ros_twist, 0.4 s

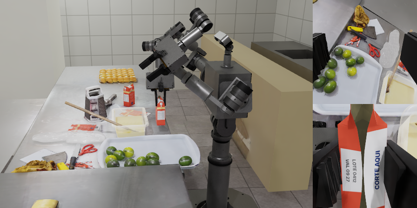R 315 113 166, 0 24 -97, 100 0 0, 32. L 409 428 420, 80 1 -60, 30 -87 39, 72. Camera 514 1774 774, -10 -93 -34, -99 11 0

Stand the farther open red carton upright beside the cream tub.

right_twist: {linear: {x: 0.010, y: 0.014, z: -0.041}, angular: {x: 0.00, y: 0.00, z: 0.00}}
right_gripper: {position: 0.022}
left_twist: {linear: {x: 0.000, y: 0.000, z: 0.000}, angular: {x: 0.00, y: 0.00, z: 0.00}}
left_gripper: {position: 0.072}
